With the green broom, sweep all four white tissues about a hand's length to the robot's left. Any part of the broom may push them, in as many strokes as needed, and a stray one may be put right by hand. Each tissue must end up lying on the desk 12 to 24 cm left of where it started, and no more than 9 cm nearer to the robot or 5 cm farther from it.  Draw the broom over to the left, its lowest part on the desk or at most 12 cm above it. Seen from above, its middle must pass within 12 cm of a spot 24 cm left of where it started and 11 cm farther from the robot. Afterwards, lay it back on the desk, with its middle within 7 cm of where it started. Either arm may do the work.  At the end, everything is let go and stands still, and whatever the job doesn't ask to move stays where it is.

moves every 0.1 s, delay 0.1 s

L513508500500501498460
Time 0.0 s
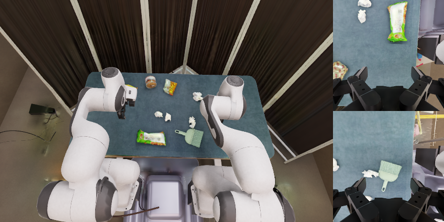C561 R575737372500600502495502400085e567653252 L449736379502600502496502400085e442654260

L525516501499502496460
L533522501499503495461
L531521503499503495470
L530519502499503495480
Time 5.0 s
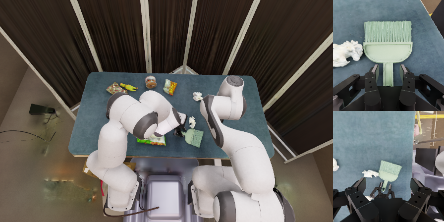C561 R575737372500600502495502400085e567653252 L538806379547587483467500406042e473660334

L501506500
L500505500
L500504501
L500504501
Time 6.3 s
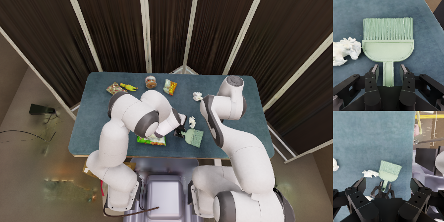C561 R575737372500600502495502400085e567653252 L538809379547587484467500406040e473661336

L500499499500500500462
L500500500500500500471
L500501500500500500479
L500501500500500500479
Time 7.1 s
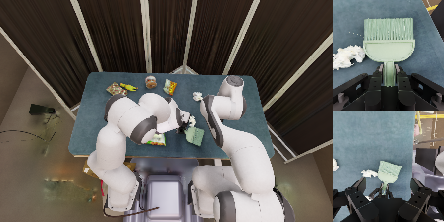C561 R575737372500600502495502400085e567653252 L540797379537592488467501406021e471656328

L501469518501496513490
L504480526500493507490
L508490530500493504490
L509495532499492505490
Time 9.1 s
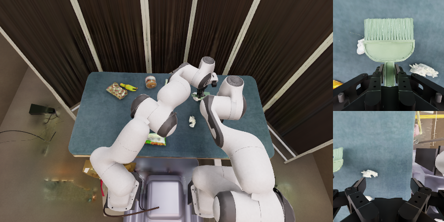C561 R575737372500600502495502400085e567653252 L564777437501600499518499402021e492683346

L506496516500497503490
L505497513499497502490
L503497510
L502496508500498501490
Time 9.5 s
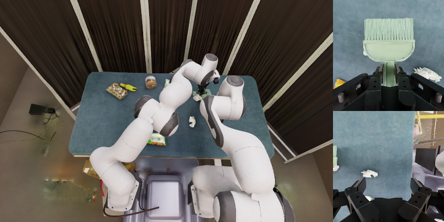C561 R575737372500600502495502400085e567653252 L567776443499600499522499403021e495691350

L502497507
L503497506500498502490
L502498507
L502497507499499501490
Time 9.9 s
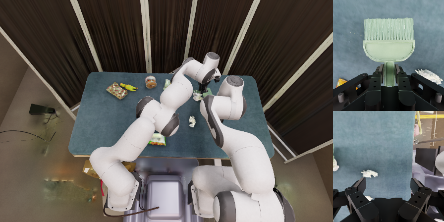C561 R575737372500600502495502400085e567653252 L568776445497600499525500403021e496696352

L500497505
L499497502
L499498499
L500498498
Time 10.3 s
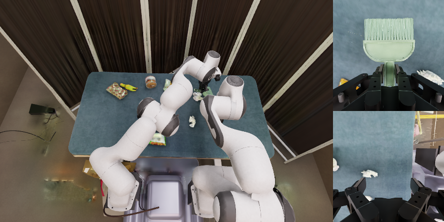C561 R575737372500600502495502400085e567653252 L568776447496600499525500403021e496701354

L499498499
hold
hold
hold
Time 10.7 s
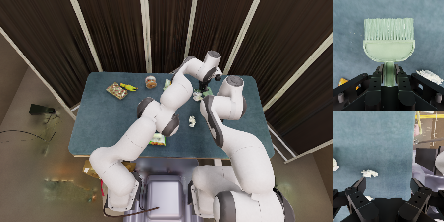C561 R575737372500600502495502400085e567653252 L568775447497600499525500403021e496700354

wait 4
L499515500
L498530499
L499540500
L498533500
L495523499
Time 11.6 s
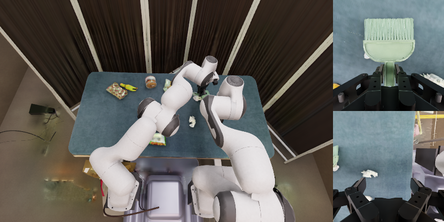C561 R575737372500600502495502400085e567653252 L567787446496600498525499403021e496701354

L482512495
L471507491
L463501489
L463500489
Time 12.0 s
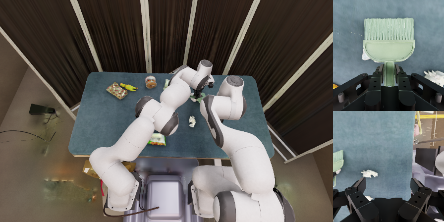C561 R575737372500600502495502400085e567653252 L559792444497600498525499403021e494694352

L467501490
L467501490
L466501490
L466500490
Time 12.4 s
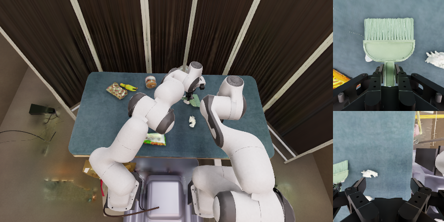C561 R575737372500600502495502400085e567653252 L545792440497600498526499403021e488681348

L466500490
L466500490
L466500491
L466499491
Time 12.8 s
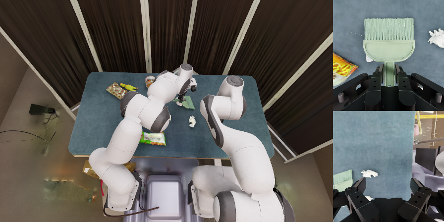C561 R575737372500600502495502400085e567653252 L530792436497600498526499403021e482673345

L467497491
L483474494
L500451498
L505446494499501506490
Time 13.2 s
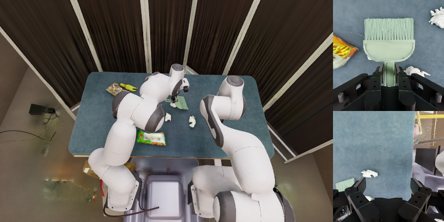C561 R575737372500600502495502400085e567653252 L520786434497600498525499403021e477666341

L496462487497501512490
L490483484497501517490
L492485484497502519490
L493483483496502521490
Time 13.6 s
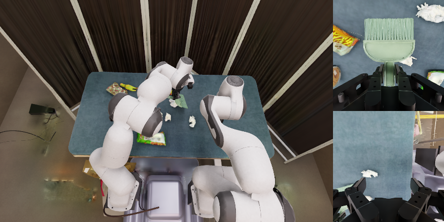C561 R575737372500600502495502400085e567653252 L519771428480598495523500403021e476662335

L494484484495502520490
L495488485496502520490
L495490485496502520490
L496501484496503519490
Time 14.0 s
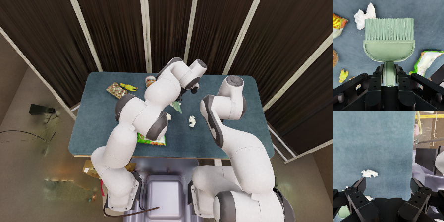C561 R575737372500600502495502400085e567653252 L516765420453588490520500402021e482665334

L495511484496502518490
L492526491499501510490
L492532497500500503490
L490533500
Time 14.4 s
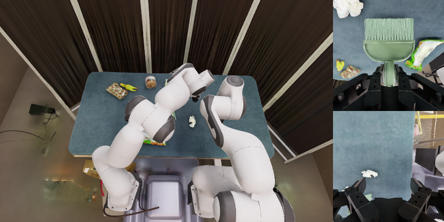C561 R575737372500600502495502400085e567653252 L513772414436576488517499402021e489670335

L479521496
L472510494
L469500495
L468499496
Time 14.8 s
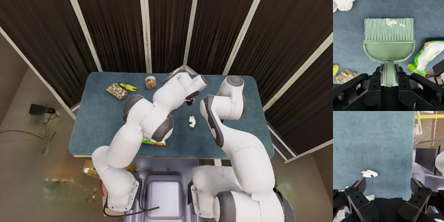C561 R575737372500600502495502400085e567653252 L504779412437576487518498402021e486668335

L468502495
L466502493
L465499495
L465499495
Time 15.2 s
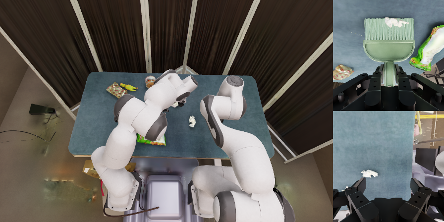C561 R575737372500600502495502400085e567653252 L490779409437576487518499402021e479662333

L466500495
L466501494
L465500495
L466500495
